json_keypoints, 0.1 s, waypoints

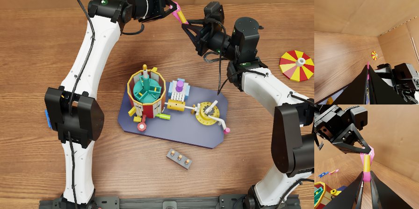R 501 -58 234, 62 77 -15, 75 -64 -15, 13. L 539 -18 268, 37 -79 -48, -32 -60 73, 2. Camera 30 36 886, 33 -1 -94, -2 -100 0
{"right": {"points": [426.4, -150.3, 251.4, 488.9, -47.6, 236.3, 513.7, -68.8, 231.2]}, "left": {"points": [494.3, 77.6, 326.5, 534.9, -24.3, 276.6, 542.2, -10.9, 260.2]}}

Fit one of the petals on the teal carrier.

{"right": {"points": [425.4, -149.5, 251.9, 492.7, -51.0, 235.2, 508.4, -64.5, 232.1]}, "left": {"points": [493.3, 77.6, 325.1, 534.4, -24.1, 275.5, 541.1, -12.3, 260.8]}}
